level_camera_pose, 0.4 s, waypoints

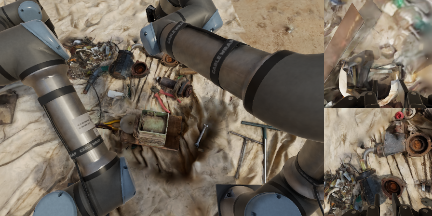R -31 594 574, -33 91 24, 74 41 -53, 21. L -557 827 684, 6 98 -16, -34 17 92, 32. Camera 853, -1 93 38, 100 1 0
R492648393467591524574541447021 L361707421506598484466517592032

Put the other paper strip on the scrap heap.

R492648393466591524575541448021 L360699422506598484466518592032
